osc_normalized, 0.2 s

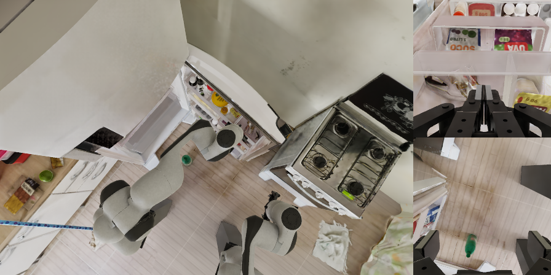R 337 -293 315, 3 1 -100, -100 0 -3, 85. L 632 -49 299, 37 -15 -92, 36 93 -1, 1. Camera 339 8 1475, 17 7 -98, 36 -93 0

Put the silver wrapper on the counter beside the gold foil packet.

[0.000, 0.000, 0.000, 0.000, 0.000, 0.000, -1.00, 0.023, -0.025, -0.002, -0.009, -0.004, -0.006, 1.00]
